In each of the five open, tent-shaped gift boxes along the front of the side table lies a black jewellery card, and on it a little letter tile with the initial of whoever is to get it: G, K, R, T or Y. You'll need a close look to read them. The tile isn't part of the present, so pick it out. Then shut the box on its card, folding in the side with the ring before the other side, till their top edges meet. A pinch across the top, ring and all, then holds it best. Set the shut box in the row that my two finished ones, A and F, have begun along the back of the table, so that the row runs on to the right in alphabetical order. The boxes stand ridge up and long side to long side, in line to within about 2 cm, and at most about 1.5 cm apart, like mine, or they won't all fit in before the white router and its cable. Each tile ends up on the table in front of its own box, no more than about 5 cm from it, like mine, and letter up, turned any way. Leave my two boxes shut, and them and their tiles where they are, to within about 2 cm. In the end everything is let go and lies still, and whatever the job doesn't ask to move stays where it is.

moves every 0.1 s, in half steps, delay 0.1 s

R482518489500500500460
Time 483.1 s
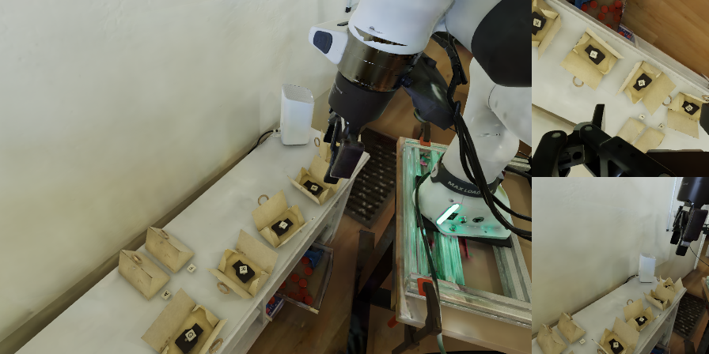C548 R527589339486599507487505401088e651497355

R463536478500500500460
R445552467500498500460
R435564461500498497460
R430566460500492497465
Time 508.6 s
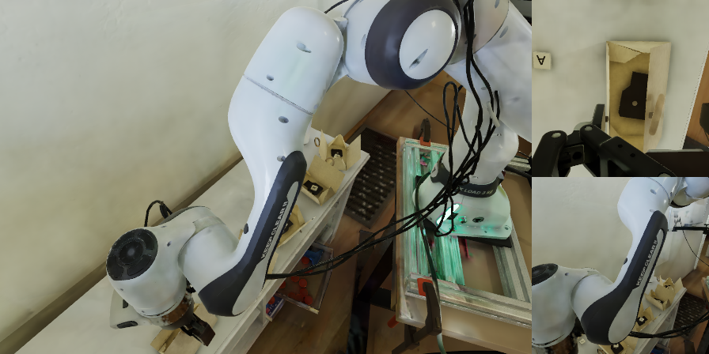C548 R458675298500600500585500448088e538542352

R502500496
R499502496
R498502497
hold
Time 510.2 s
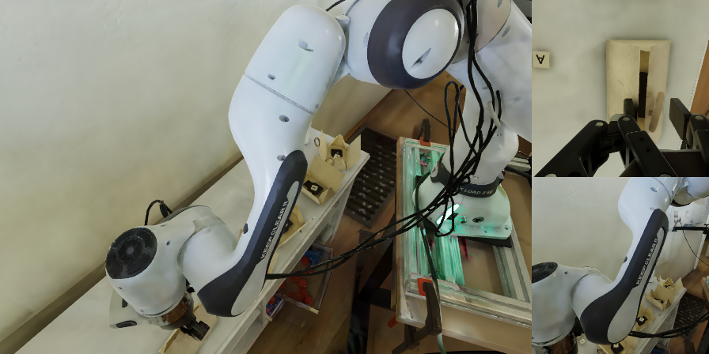C548 R458675297500600500585500448035e538542352

R503500500500502500470
R503500500500502500476
R503500500500502500476
R503454500500502500476
R503410500
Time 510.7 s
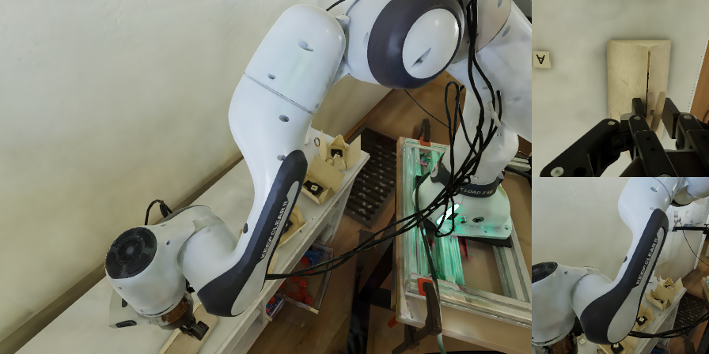C548 R458674297500600500585500447024e539541352

R504378502502514499490
R511364504503526498490
R514372519502538496490
R517386532502546496490
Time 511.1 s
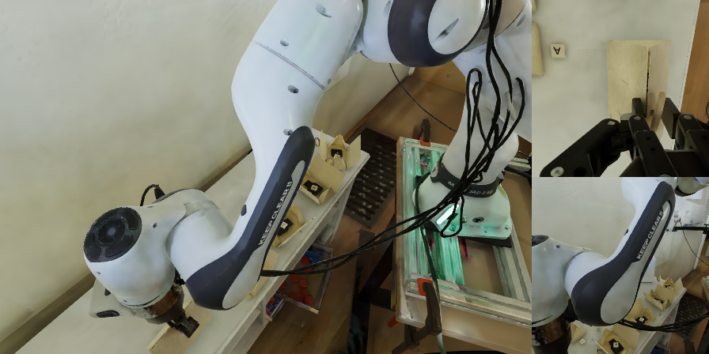C548 R456659296498600499580501440024e542533352

R513416558502550496490
R509438578502550496490
R505464596501552494490
R501482604501552494490
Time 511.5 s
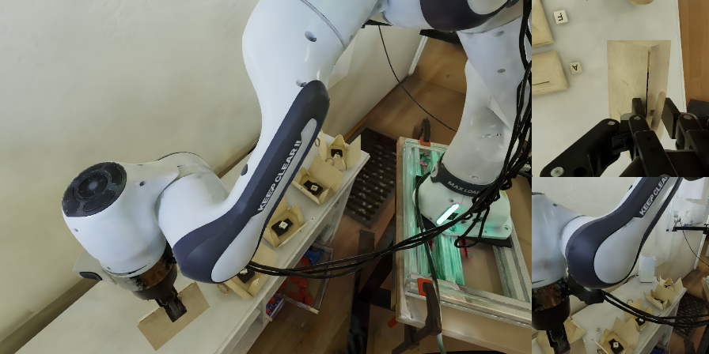C548 R455646302498600500563501422024e547524354

R501492604501552494490
R499496601500552497490
R498496597500552497490
R496494594500550500490
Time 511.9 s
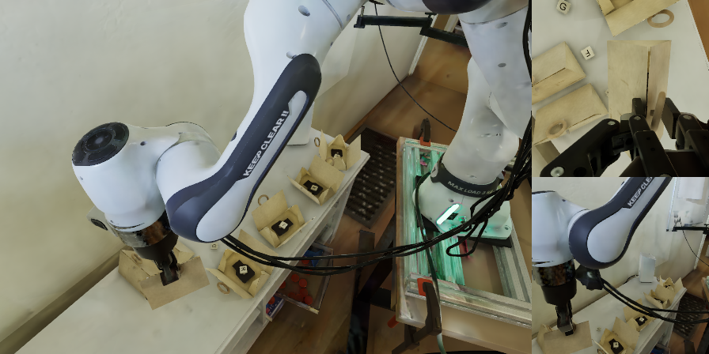C548 R453645318500600500540500408023e549521359

R494494592500550500490
R493494590500550500490
R493496590500552500490
R492496592498552501490
